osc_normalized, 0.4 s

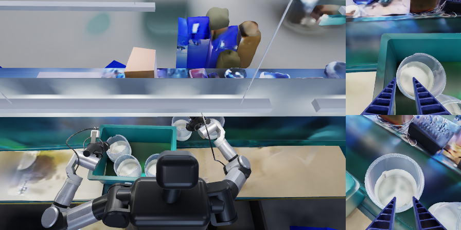R 580 -143 216, 63 36 -68, 60 -79 13, 31. L 397 410 284, 74 -1 -67, -1 -100 0, 32. Camera -177 6 1416, 56 -2 -82, -2 -100 2

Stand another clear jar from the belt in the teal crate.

[0.101, -0.078, -0.045, 0.002, -0.028, -0.074, 0.38, 0.000, 0.000, 0.000, 0.000, 0.000, 0.000, 0.37]
